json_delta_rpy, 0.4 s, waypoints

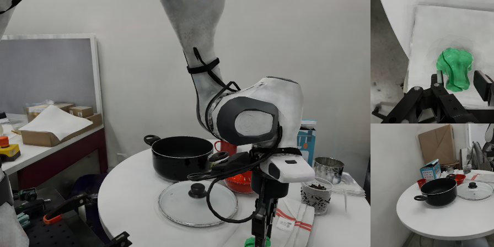R 441 -289 59, -10 -2 -99, 97 22 -10, 46. Camera 13 -484 440, 68 69 -26, 71 -70 0

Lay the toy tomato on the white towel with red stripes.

{"arm": {"position": {"x": 24.2, "y": 21.5, "z": 48.8}, "rotation": {"roll": 1.0, "pitch": -0.1, "yaw": 0.0}, "grip": 0.80}}
